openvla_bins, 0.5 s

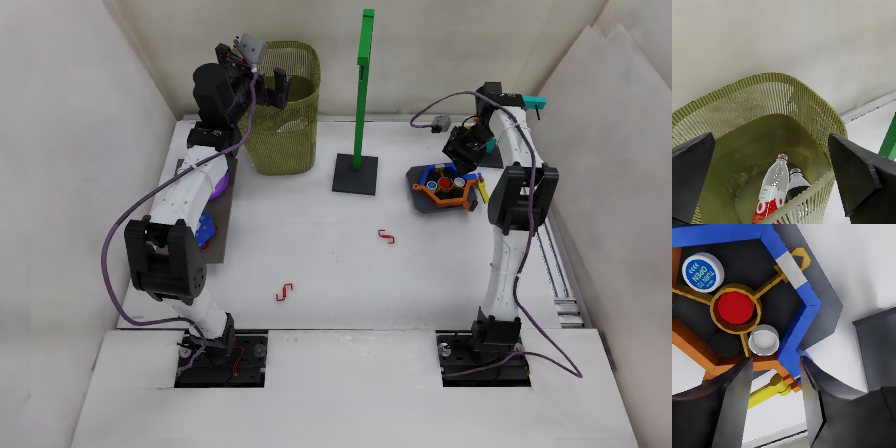R 353 -163 1072, -28 32 91, 45 -79 42, 39. L -148 -338 837, 41 -83 39, 91 41 -9, 90. Camera 943, 0 -50 -87

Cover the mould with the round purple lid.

128 127 128 127 128 128 112 128 128 128 128 128 128 255
